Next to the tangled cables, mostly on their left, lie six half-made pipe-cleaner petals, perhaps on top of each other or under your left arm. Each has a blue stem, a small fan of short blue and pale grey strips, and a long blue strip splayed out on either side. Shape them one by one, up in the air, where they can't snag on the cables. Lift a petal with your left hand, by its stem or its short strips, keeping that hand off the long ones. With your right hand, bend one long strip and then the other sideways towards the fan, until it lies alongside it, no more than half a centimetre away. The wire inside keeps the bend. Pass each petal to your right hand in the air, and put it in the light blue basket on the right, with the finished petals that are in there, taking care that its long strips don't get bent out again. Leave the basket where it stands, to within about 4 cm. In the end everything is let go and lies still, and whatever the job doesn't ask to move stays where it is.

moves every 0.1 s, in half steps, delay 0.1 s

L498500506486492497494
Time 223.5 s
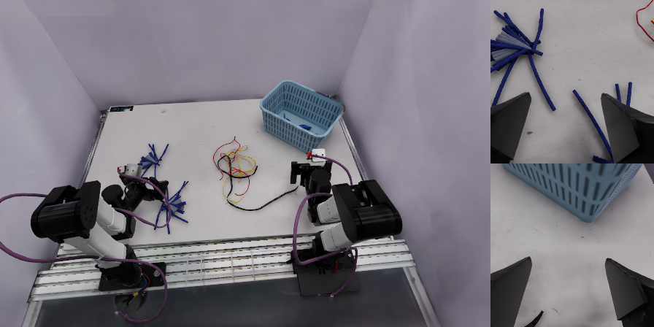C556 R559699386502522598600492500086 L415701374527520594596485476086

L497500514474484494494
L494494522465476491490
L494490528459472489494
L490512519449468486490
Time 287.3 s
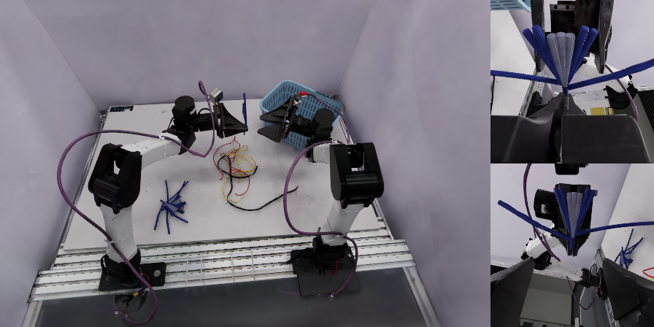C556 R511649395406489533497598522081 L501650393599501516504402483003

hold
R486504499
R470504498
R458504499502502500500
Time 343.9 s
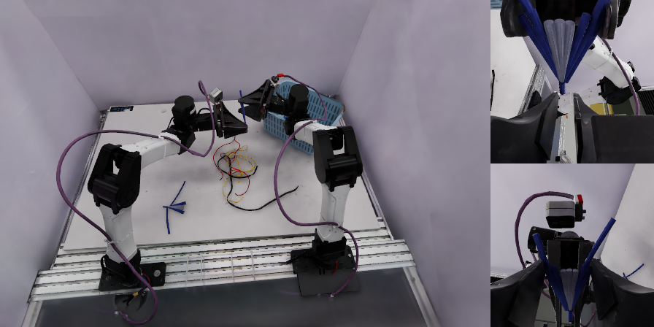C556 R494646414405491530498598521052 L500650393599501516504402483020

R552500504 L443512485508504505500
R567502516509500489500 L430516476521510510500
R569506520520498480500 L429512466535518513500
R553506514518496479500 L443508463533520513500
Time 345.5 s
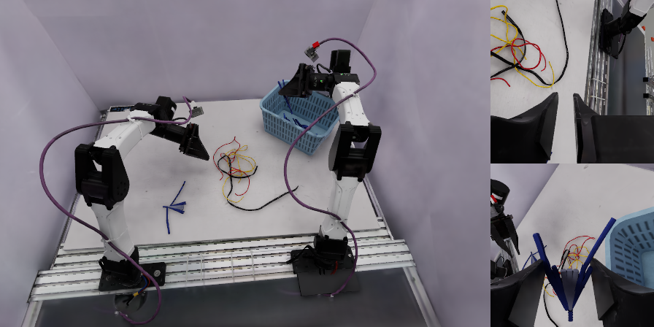C556 R533647431410524538544561566052 L468670376591540486518434427020

R569540510527498460500 L420554443533538541500
R571538512527498462500 L422548449531534541500
R571536514527498462500 L422542447529532543500
R573536514527498462500 L424532450529530543500
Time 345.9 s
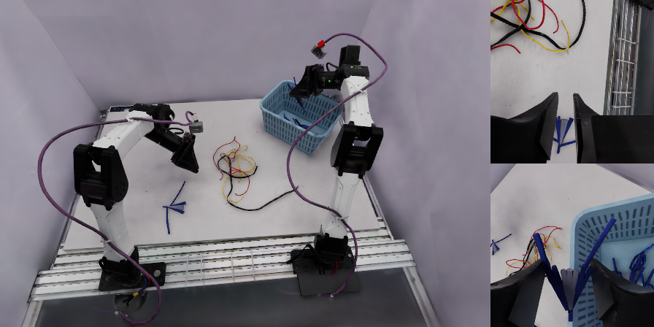C556 R544650435416534543554539574052 L459679370578559480516451414020

R573544516526498458500 L428528454528528545500
R571552518524496456500 L429530458528528547500
R561568517516496457500 L433532462526528548500
R553582516510496457500 L439532465526528550500
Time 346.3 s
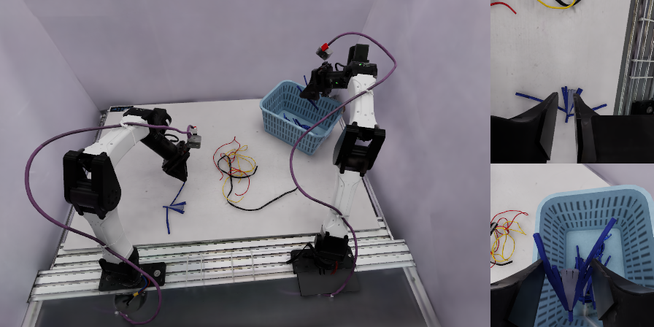C556 R555654440424542550560515579052 L449683364561577480514465407020

R536592507497496462500 L442532469526526550500
R524594504491496465500 L440532473526524550500
R510594497484498471500 L438530475528524550500
R504590494482498474500 L438530479528522552500
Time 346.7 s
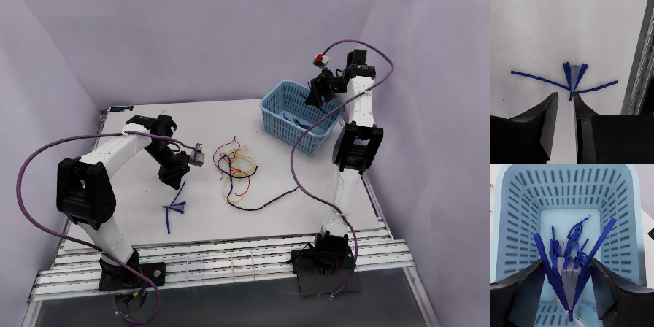C556 R562666443434555551561501579052 L443688359539591483509479403020

R493580491482498478500 L436534479528522550500
R485582487479496482500 L435536481526520548500
R485584485477496484500 L437538483523518542500
R487584483477498486500 L441536487521514536500
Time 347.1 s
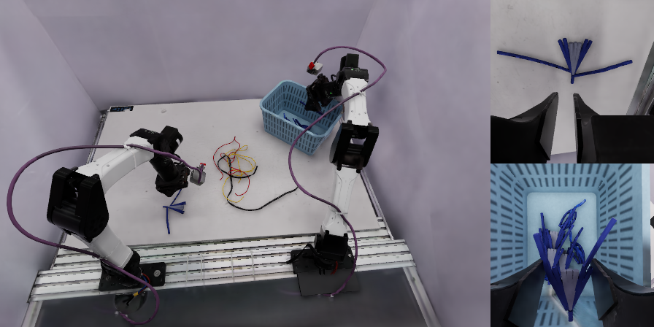C556 R563674444441564549561497579052 L436694355516598491502491400020

R490580481477498488500 L451534490518512528500
R490572481479498490500 L456530492512510521500
R490556481483498493500 L470520498509508515500
R490552481482498495500 L476518498507506511500
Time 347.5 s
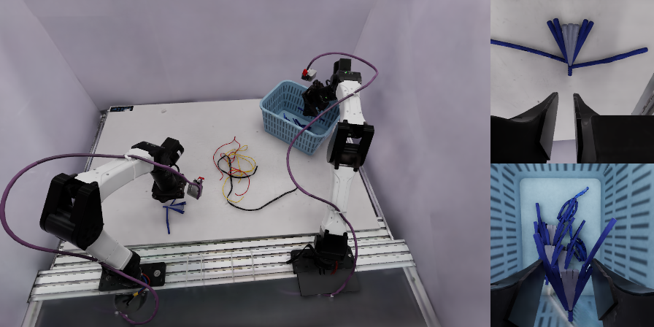C556 R562682445445570546561497579052 L430700352503600497498497400020

R488548481482498495500 L478516494505506506500
R486548481482496497500 L479518488503506506500
R486542481484496499500 L481510490502504504500
R485532483486496499500 L481510492
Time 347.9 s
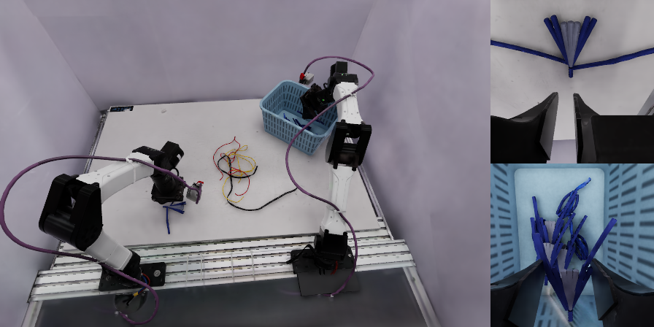C556 R563687444448574543562498579052 L429703352501600499497499400020

R487524485490496497500 L481512490
R487522485490496497500 L479516486
R485524485490496497500 L479514486
R485524485490496499500 L481508490
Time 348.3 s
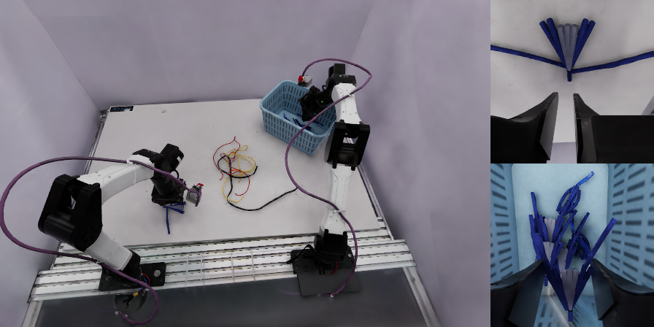C556 R563689444449576541562498579052 L428705351501600500495500400020

R485522485490496499500 L483502493
R485520485490496501500 L483500493
R485518485492496501500 L483500491
R485514485492496501500 L483500491
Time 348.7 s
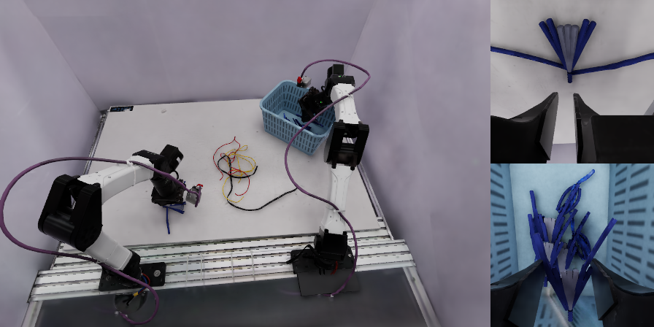C556 R563690444450577541561498579052 L428705352501600500495500400020

R485510485492496501500 L487500491
R487510485492498501500 L491500493
R491508487494498501500 L495500494
R497506494 L497502494
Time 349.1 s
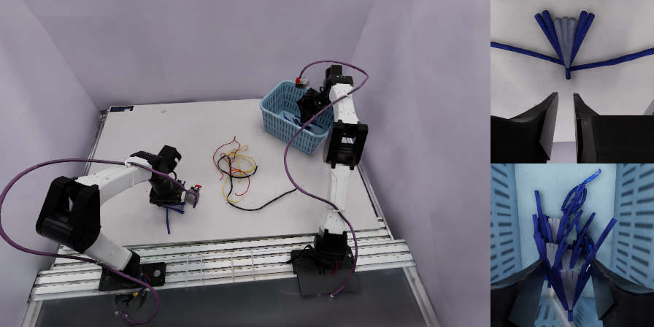C556 R561691443450577539561499580052 L426705351500600501495501400020

R500506496 L499500494
R500506496 L498500496
R500504498
R500504498
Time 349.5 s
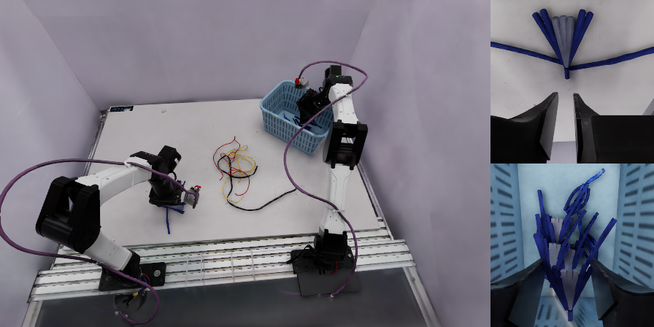C556 R561691442450578538560501580052 L426705351500600501495501400020

R500504498
R502504498
hold
R502496504
R502494504
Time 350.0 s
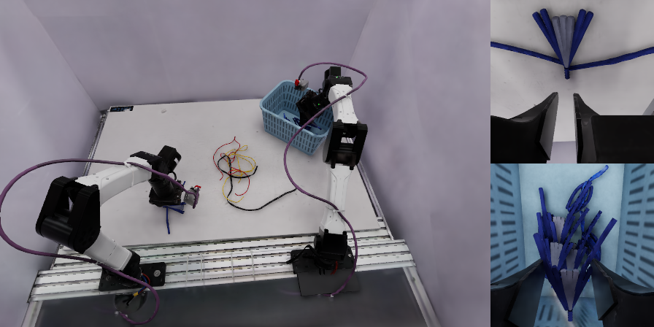C556 R561693442449578536560502580052 L426705351500600501495501400020

R502494504
R502494504
R502494504
R500494504
R500494504
R500494504
R500496504
R500506504500500498500 L498510502
R498516504 L496518504
R500526504497500494500 L494526503
R500536504495500494500 L496532504
R500546500491500491500 L499534508
R500546500491500489500 L503534510
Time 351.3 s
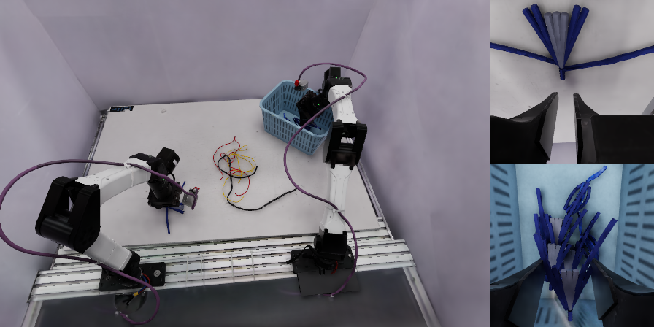C556 R561695443450578536560502580052 L424707350500600499496499400020

R498530502495500490500 L503530510
R498520502497500490500 L503528508
R500516504499500490500 L503524508
R500518504499500490500 L503524506
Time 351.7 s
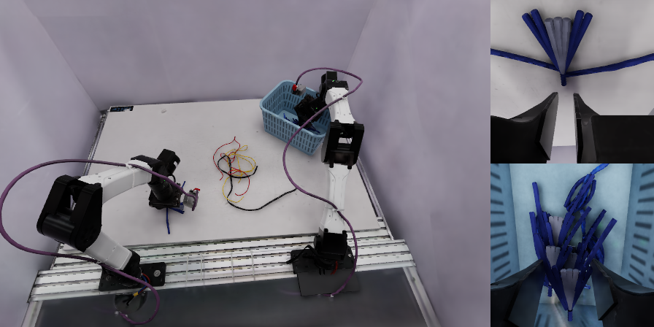C556 R560699442451581534560503580052 L425709350500600500495500400020

R500522504497500490500 L506524502
R500528502495500490500 L506522499
R500528502495500490500 L508520497
R500522498497500492500 L508518499
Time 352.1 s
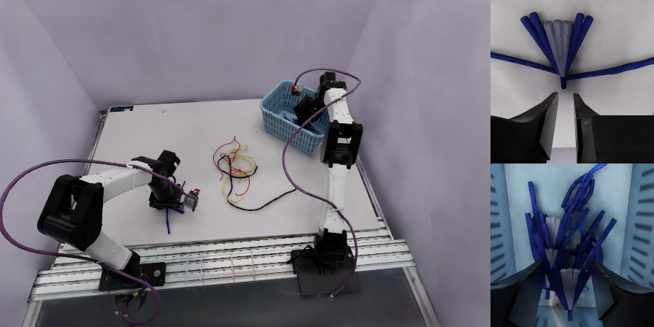C556 R560702443453582533560502580052 L424711350500600500495500400020

R500510498499500492500 L506516502
R500506498499500494500 L506516502
R500506496497500494500 L506514502
R500506496497500494500 L506514502
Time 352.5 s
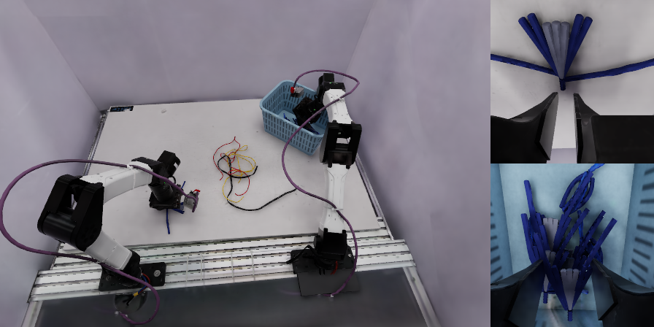C556 R561703443454582533560502580052 L424711350500600500495500400020

R498506496 L506510500
R498504496 L504504500
R500502496
R502502496
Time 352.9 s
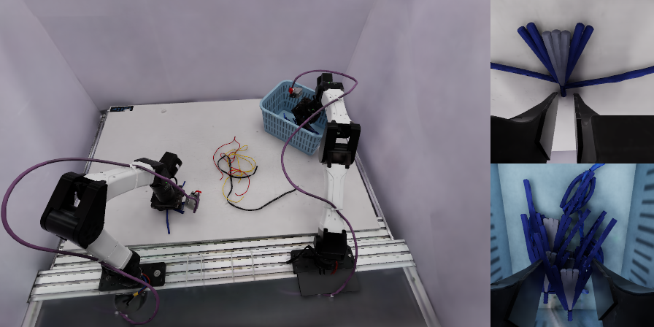C556 R560703443456584532560501580052 L425713350500600500495500400020

hold
hold
hold
hold
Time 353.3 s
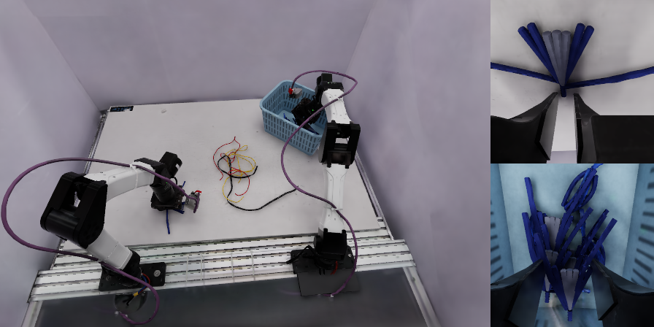C556 R560704443456584531560501580052 L425713350500600500495500400020

hold
hold
R502498500502500502514 L502502500500500500495
R500498502502500502508 L504504500500500500495
R500498502502500502506 L504504500500500500480
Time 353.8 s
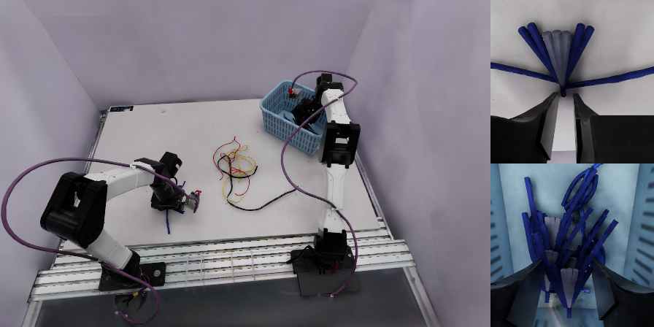C556 R560704443456584531560501580058 L425713350500600500495500400017

R498498502 L502504500500500500484
L502504500500500500491
hold
hold
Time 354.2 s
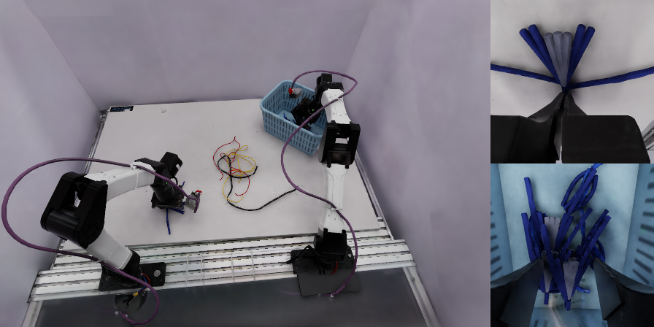C556 R560704443456584532560501580060 L425713350500600500496500400003

hold
R498470496505500508500 L500472500498500500497
R502440494509500515500 L500440500498498498497
R505392492520500526500 L506394502491490487497
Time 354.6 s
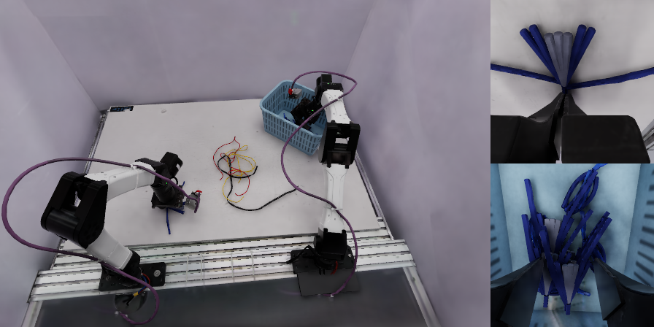C556 R559705443454583531559503580060 L425713350500600500496500400003

R510342497529502533500 L511356507488480479497
R510354497528502526500 L510380501488482479497
R506340502532500529500 L529396494482472474497
R498348496529500535500 L549412488474468472497
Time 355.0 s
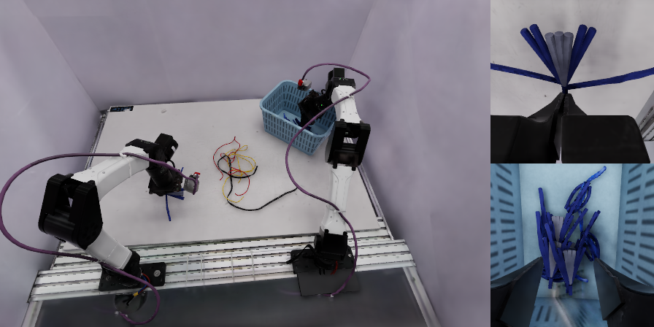C556 R562690442445574539560502580060 L428697356506600500502500400003

R495360490525500538500 L570416504476462470497
R489356487523500540500 L577428514478460470497
R491358483521502538500 L572446506478462474497
R476376474511502539500 L576448502476462474497
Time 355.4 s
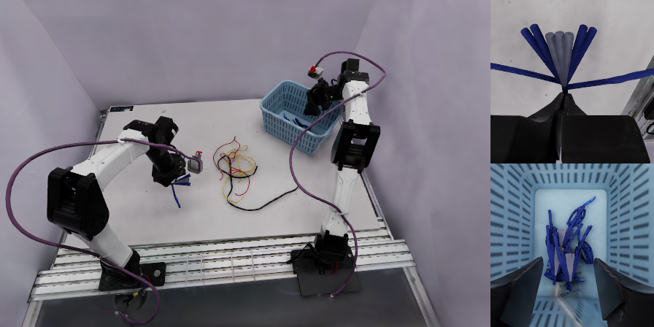C556 R562674442435560547560502580060 L436687361518598496517493402003

R465392465502502542500 L582446509480462474497
R459410460497500540500 L579446513482464474497
R453426456489500539504 L581444517482464472497
R452436454485502539500 L581442517480464470497
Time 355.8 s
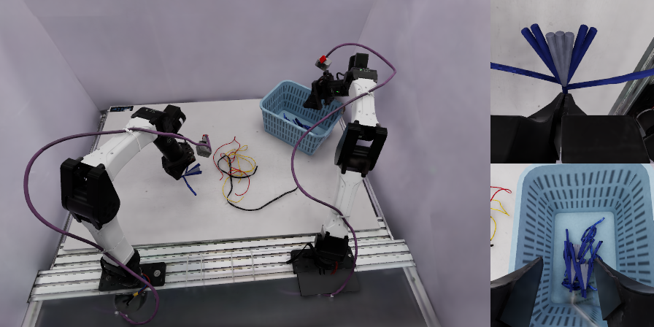C556 R558662438426547548559512580060 L446682365528596494532485406003

R456448454483502535500 L573446514482468470497
R450452452479502536500 L577446514479468468497
R446450451477502536500 L581442515477466464497
R453456460481500531500 L569448512481472468497
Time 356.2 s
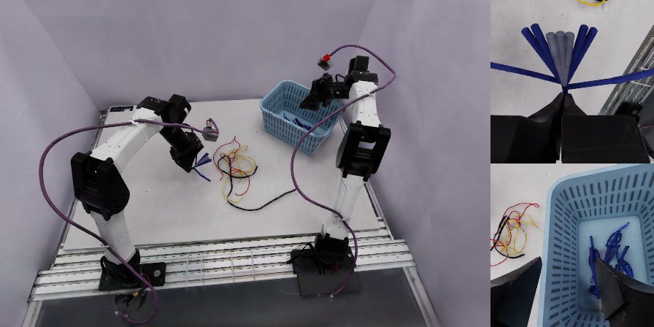C556 R553659431420540545557529576063 L455677370539592493544475414003

R444458455479498532506 L571446512479472464497
R436458451477498536506 L575442512477470460497
R429462440469498540506 L583436521476468454497
R427456440468498542500 L586436523474468450497
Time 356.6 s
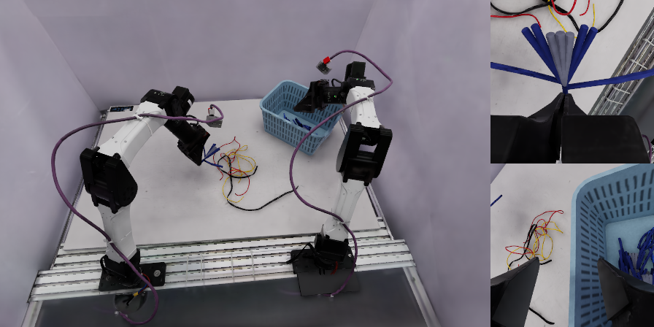C556 R547659424415533541552548570069 L464672374552585492552462424003

R426450444470498542500 L584434527474468446497
R428452444470498544500 L584432533477468444497
R430452444468498544506 L579428537479470442497
R432450448470498544506 L577426541481470440497
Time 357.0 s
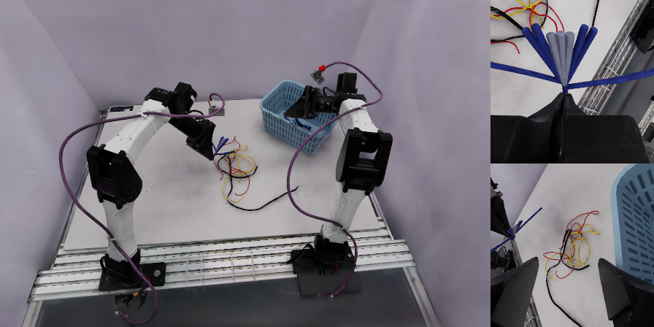C556 R536658415410523536541569559071 L474668377568573492555443439003

R436448453472498542506 L573430540481472438497
R437446457475498540500 L569436536479474438497
R443444461477498536500 L563424535481474438497
R447444463481500535500 L561404537489474435497
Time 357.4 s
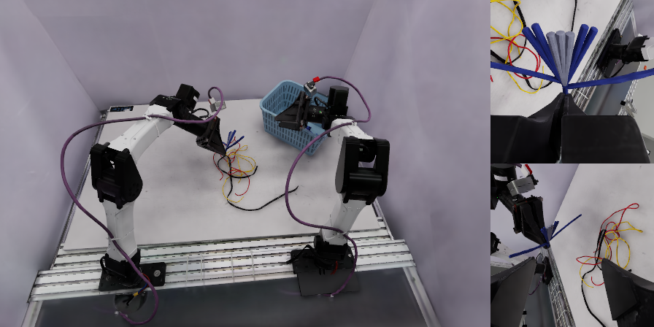C556 R527658406406511533525586544077 L484669382582557494550424458003

R453446466483500531500 L557386537496476433497
R455448466486502529500 L555374537500478432497
R460450473488504527505 L549372536503480436497
R466452477490506523505 L544378530505484442497
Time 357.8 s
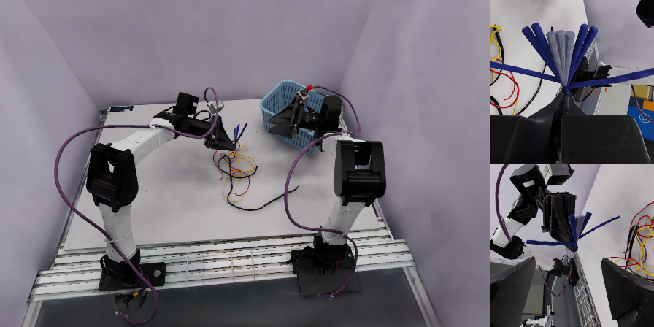C556 R519656400404501529511594533078 L491667387593537504537410477003

R477456488495508518500 L533388517510492453497
R480458494495510516500 L527390508513496459497
R482462497495510516500 L522398504515496463497
R480468496495510516500 L518412501513496467497
